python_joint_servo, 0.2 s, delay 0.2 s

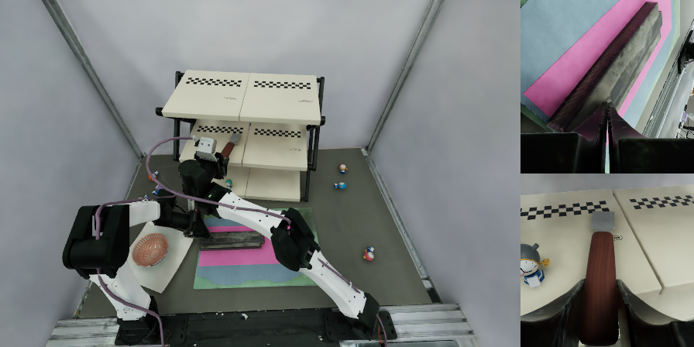R joints 57 145 134 14 76 -4, 472 109 245, 94 -34 -1, -34 -94 1, 31. L joints 0 105 53 -30 59 12, 277 164 39, 7 -86 -51, -32 -51 80, 0. Camera -88 -24 811, 65 0 -76, -2 -100 -1
right.servo_j([0.993, 2.527, 2.345, 0.245, 1.335, -0.067])
right.gripper.move(0.031)
left.servo_j([-0.004, 1.828, 0.926, -0.516, 1.032, 0.208])
left.gripper.move(0.000)

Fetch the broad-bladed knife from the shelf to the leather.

right.servo_j([1.013, 2.356, 2.087, 0.389, 1.296, -0.100])
right.gripper.move(0.000)
left.servo_j([-0.004, 1.854, 0.906, -0.476, 0.917, 0.247])
